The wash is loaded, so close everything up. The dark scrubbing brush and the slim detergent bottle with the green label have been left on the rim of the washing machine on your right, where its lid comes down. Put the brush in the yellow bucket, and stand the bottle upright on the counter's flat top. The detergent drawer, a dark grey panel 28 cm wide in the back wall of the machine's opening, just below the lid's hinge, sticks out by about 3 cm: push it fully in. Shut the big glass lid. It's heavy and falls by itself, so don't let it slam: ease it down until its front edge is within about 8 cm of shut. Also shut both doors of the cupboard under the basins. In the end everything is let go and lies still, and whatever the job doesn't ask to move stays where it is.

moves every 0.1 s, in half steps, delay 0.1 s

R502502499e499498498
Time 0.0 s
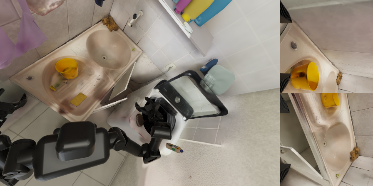C558 R607705298462559571587499548095e630711194 L415739299517526595599496484094e435762177

R505508496496502501500e499494493
R509518489490504501500e498486486
R517522483486504502500e496478480
R521528476483506502500e492470473
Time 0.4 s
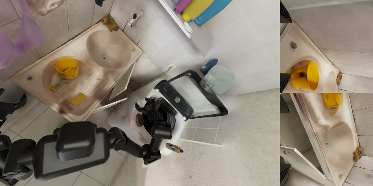C558 R608707296462562569588501547095e630708192 L415739299517526595599496484094e435762177

R525534470480508501500e491462468
R527536464476510503500e488454465
R530534458473512502500e488442465
R534532454472512501500e485434468
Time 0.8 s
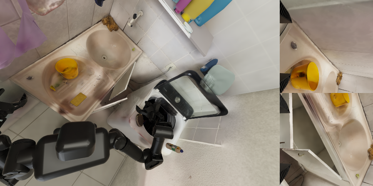C558 R613714290464571561590510541095e628700186 L415739299517526595599496484094e435762177

R534530451470512499500e482424470
R535526448468514496500e479414476
R535520446466514495500e478406484
R536514444465514493500e475402493
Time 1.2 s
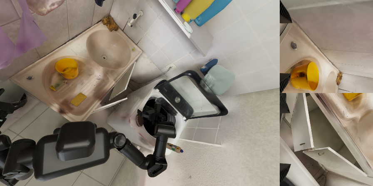C558 R619720279470583547594517530095e624684181 L415739299517526595599496484094e435762177

R532506448465512493500e471398504
R530498452467512492500e469394516
R527494458467512489500e466394527
R522488462465510488500e463396540
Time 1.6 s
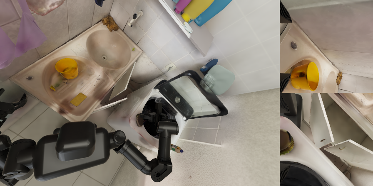C558 R626721269478594527597518517095e619663182 L415739299517526595599496484094e435762177

R519484470465508488500e464400553
R516482478467506486500e462408563
R511482485470504487500e460416570
R506484492470504487500e461426574
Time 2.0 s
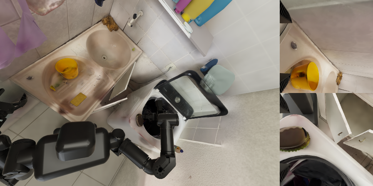C558 R629718263487599505599512508095e611644193 L415739299517526595599496484094e435762177

R503486497471502488500e462436581
R500488503472500490500e462446581
R497492505475500490500e465456578
R494494508478498490500e468466573
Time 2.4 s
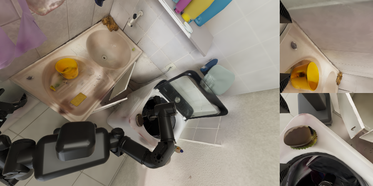C558 R629715263495599485600506505095e603631208 L415739299517526595599496484094e435762177

R495496510479498492500e471474568
R494500511483498493500e475482559
R494500508488498495500e480488547
R497500508490498495500e485492534
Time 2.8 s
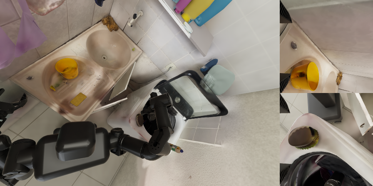C558 R628715264500596472600501505095e598626221 L415739299517526595599496484094e435762177

R497500505495498497500e491496524
Re497498508
hold
hold
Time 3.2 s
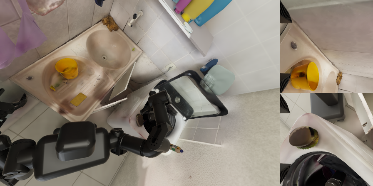C558 R627715265502595469600500506095e597626224 L415739299517526595599496484094e435762177

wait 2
R502508496e506502500
R504526489497496500500e519510497
R504552480497490503500e536520490
R502570475497486503500e548528482
R496578474498484501500e554534482
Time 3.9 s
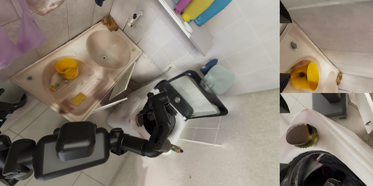C558 R629722263505595468599499512095e601628223 L415739299517526595599496484094e435762177

R489578478500482503500e554538482
R484568482500482503500e548536485
R483554486500486503500e536530490
R488534492501492502500e523520493
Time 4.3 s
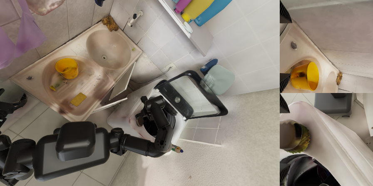C558 R627737259509595469597499524095e611635221 L415739299517526595599496484094e435762177

R495514497e509508495
R497504500
hold
hold
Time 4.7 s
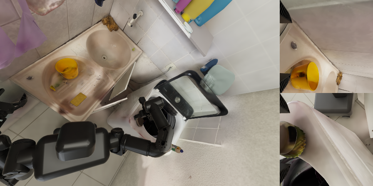C558 R626740258509595469596499526095e613637220 L415739299517526595599496484094e435762177

hold
R500500500498500501460
R500500500498500501460
R500500500500500500460
R500500500500500500460
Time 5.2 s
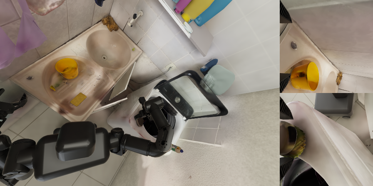C558 R626740258509595469596500526070e613637220 L415739299517526595599496484094e435762177

R500500500500500500460
R500500500500500500460
R500500500501500502460
R500466500
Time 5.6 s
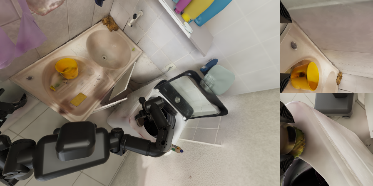C558 R626740258509595469596500526063e613637219 L415739299517526595599496484094e435762177

R500430500
R491434511508494501490e453466464
R479456516515490502490e445464458
R469464516521486506490
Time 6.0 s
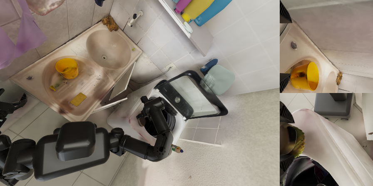C558 R624729259507596473596501529063e608634213 L415739299517526595599496484094e435762177

R459466523529482512490
R453464528533478514490e475512410
R453464528532478512490e476518415
R456464523530480511490
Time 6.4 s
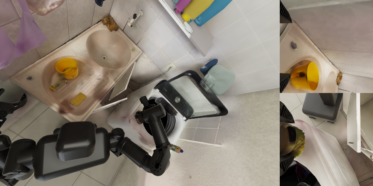C558 R615722264501600493591502542063e603635198 L415739299517526595599496484094e435762177

R454464527532480512490
R462468523528482510490
R469474519522486507490
R485486510511494504490
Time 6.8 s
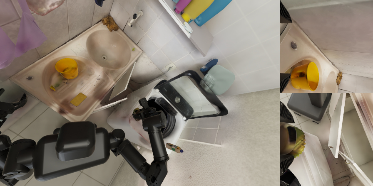C558 R606716269493599513584499554063e603642185 L415739299517526595599496484094e435762177

R496494501
hold
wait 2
R500498503501500502490e503504497
R496500511504498505490e511510501
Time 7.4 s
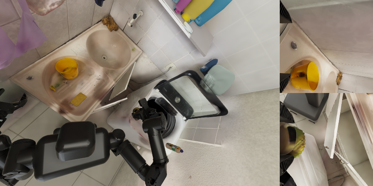C558 R605715270491598516583499556063e603644183 L415739299517526595599496484094e435762177

R494502524508498509490e525518505
R490504538512496514490e536526508
R484506549514496519490e547534515
R479508558517496525490e555542521
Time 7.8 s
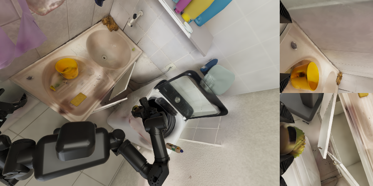C558 R603716276483596521582501557063e609648184 L415739299517526595599496484094e435762177

R474508568518496530490e559548528
R469506574519496531490e564556537
R463506583520494533490e566564546
R456504592520494535490e564568558
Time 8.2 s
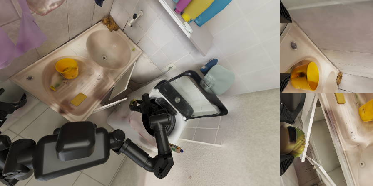C558 R597717290463587533579510561063e621658191 L415739299517526595599496484094e435762177

R448506596516496537490e562572571
R441506599514496538490e557574583
R429504604513494536490e548574594
R421504607510494536490e537572606
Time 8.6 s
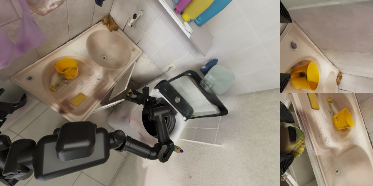C558 R585719311441570541572522566063e633673206 L415739299517526595599496484094e435762177

R406506606508494533490e525570614
R397508604505494530490e512562623
R381508598502492527490e496554629
R375512594498492523490e481544633
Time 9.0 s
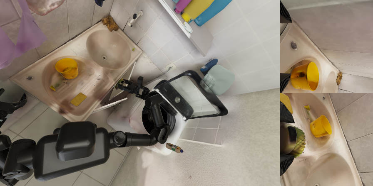C558 R565720333426553541563534570063e637686230 L415739299517526595599496484094e435762177

R362514586496492517490e465532634
R356516578498492510490e451520633
R348520566497492505490e438510626
R349524555496494498490e427498620
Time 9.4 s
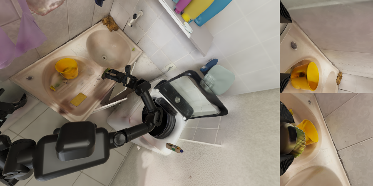C558 R536724350418545536555541572063e629693258 L415739299517526595599496484094e435762177

R352524547498494494490e416488611
R356524538499494490490e408480599
R362528530501496483490e402472588
R372526524504496480490e399466575
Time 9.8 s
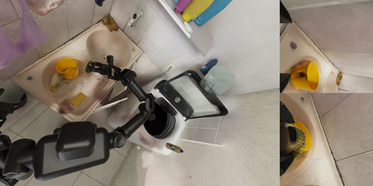C558 R505730359420551532555540574063e612690280 L415739299517526595599496484094e435762177

R385526521507496481490e401462560
R398526520510500478490e402460549
R411522517513500478490e405460538
R421516516514500480490e410462525
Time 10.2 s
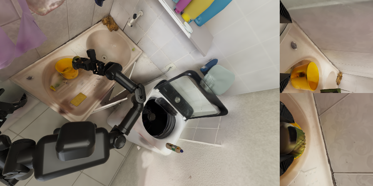C558 R482735363428560534559527576063e591683292 L415739299517526595599496484094e435762177

R436512518516502478490e417464517
R445508516515502481490e424468510
R455502515515502484490e436472506
R467502513514502485490e446476502
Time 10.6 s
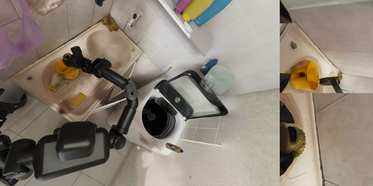C558 R469738366437566541562510578063e575676296 L415739299517526595599496484094e435762177

R472498511511502488490e455482500
R482498510509502492490e467486499
R490498506505502496490e483492499
R497498505e492496499
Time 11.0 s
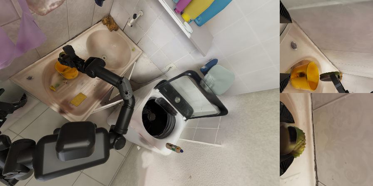C558 R464738367442567546563501577063e567673296 L415739299517526595599496484094e435762177

R498496504
R498498501
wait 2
R498548504496498495490e483520505
R499654508488494486490e444564515
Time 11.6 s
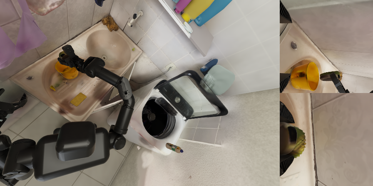C558 R463739368443568547563500577063e564675296 L415739299517526595599496484094e435762177

R503738497482490476490e417602514
R509706486483492478490e429592507
R508590493494498490490e469544501
R505514506
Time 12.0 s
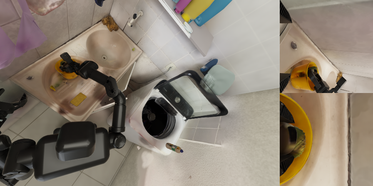C558 R463775366450579536559500581063e553688298 L415739299517526595599496484094e435762177

R501498504
hold
hold
R500500503501500502517
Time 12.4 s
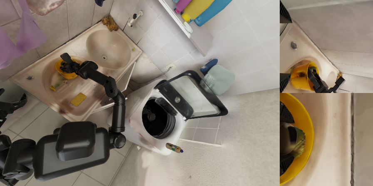C558 R463776367450579536559500581063e552689298 L415739299517526595599496484094e435762177

R500500503500500500517
R502502499500500500515
R500502497498500501507
hold
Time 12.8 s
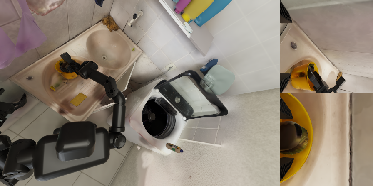C558 R463775368450578537559499581078e552689298 L415739299517526595599496484094e435762177

hold
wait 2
R508470493
R515440490
R519404489
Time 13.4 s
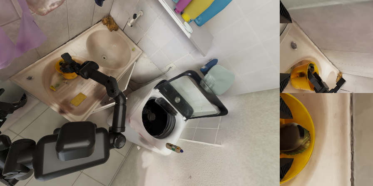C558 R465773366450579536559501581079e555686298 L415739299517526595599496484094e435762177

R521390482
R521382482503498500460
R523382480503498500460e546444486
R534404484507500496460e548456485
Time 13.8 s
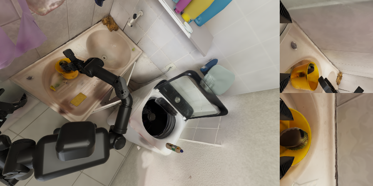C558 R470751363450579536559500581064e564674296 L415739299517526595599496484094e435762177

R538422486513498494460
R547446480516496488460
R552456481519498489469
R531476486510498494485
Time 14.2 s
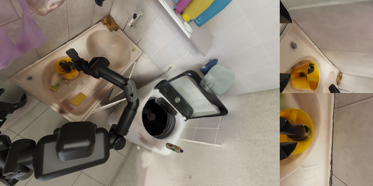C558 R479737360454578543558489580008e573666293 L415739299517526595599496484094e435762177

R508492493
hold
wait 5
R503504495500500497500e499496498
R514512483501498492500e499484493
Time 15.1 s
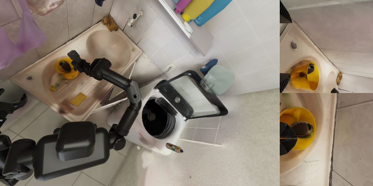C558 R482735358456577545558486581000e577663291 L415739299517526595599496484094e435762177

R529524467501496483500e501470486
R551534452505496475500e502456477
R579544442504498468500e504444468
R612550434501500462500e506434458
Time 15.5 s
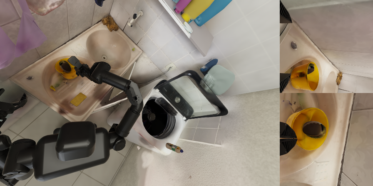C558 R490741351466582546553477581000e577656287 L415739299517526595599496484094e435762177

R645550429499506459500e508428448
R677546423497512457500e510426438
R697536415497518457500e513428430
R711524404494524457500e515432423
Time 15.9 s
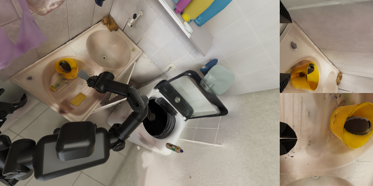C558 R522751335494589545549463579000e579642276 L415739299517526595599496484094e435762177

R713514391493528461500e515438417
R701502380492532467500e517444413
R682496371492534473500e517452413
R652492370494534478500e517462419
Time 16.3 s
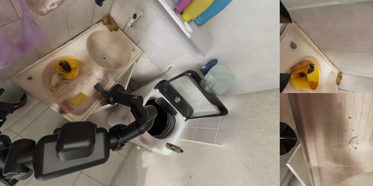C558 R564753312526589538554454570000e582630260 L415739299517526595599496484094e435762177

R621492373494532484500e515472426
R588494391494528490500e513480438
R558496417495520494500e510488454
R532498451497512497500e506494473
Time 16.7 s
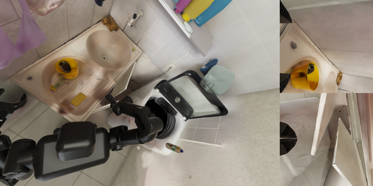C558 R586752288542587526563451560000e585625246 L415739299517526595599496484094e435762177

R513498481e501498492
R503500497
hold
hold
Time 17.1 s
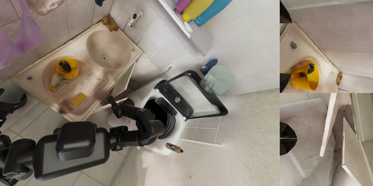C558 R589752283544587524565451558000e586624243 L415739299517526595599496484094e435762177

hold
R501510504498502501500e499502511
R500536516498504510500e502512536
R501568528497504518500e507526563
R508596525494506524500e514542586
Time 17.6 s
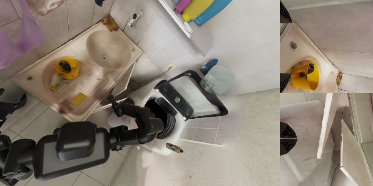C558 R589757286540589523568454558000e586626248 L415739299517526595599496484094e435762177

R517612514490508525500e515556596
R527616498487506522500e515564593
R531606484487504519500e516566579
R530582474489502515500e514556559
